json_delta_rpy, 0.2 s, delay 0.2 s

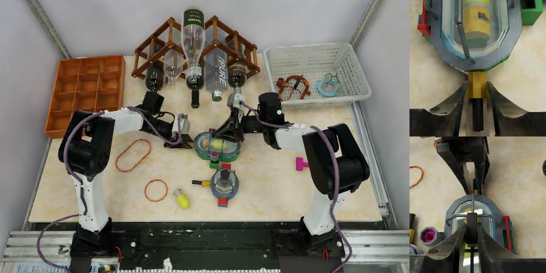R 334 -44 103, 12 97 -22, 98 -15 -15, 12. L 338 54 20, -12 -87 -47, -99 16 -4, 20. Camera -153 -37 957, 48 4 -87, 0 -100 -4

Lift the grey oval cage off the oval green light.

{"right": {"position": {"x": 8.9, "y": -1.3, "z": 3.4}, "rotation": {"roll": 1.1, "pitch": 7.2, "yaw": 0.1}, "grip": 0.00}, "left": {"position": {"x": 0.6, "y": -0.3, "z": 0.0}, "rotation": {"roll": 0.3, "pitch": 0.1, "yaw": 0.0}, "grip": 0.00}}
